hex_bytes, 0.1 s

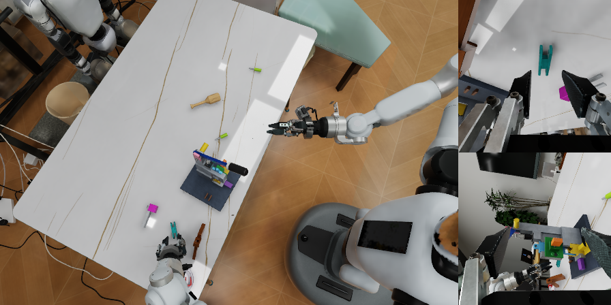R 137 920 388, -100 4 -1, 3 99 16, 84. L -194 1047 35, -12 86 50, -97 0 -24, 39. Camera 1100, 0 95 31, 100 0 0

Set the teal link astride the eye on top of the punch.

84D8707637DE7F98AB2AD8008008008008008009EC
